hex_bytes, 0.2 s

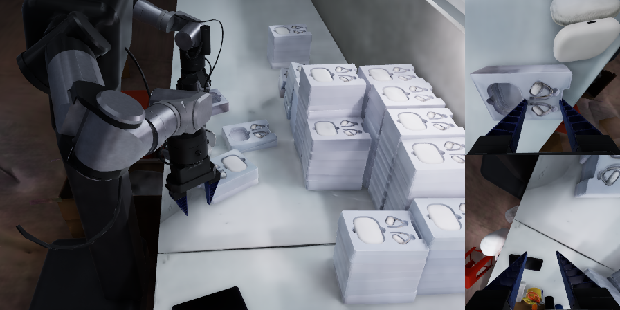R -89 784 783, 1 100 1, 82 -1 57, 63. L -147 899 1450, 0 100 0, -91 0 -43, 65. Camera 935, 0 62 78, 100 0 0

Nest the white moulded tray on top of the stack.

8008008008008008006398027F6775800800800716
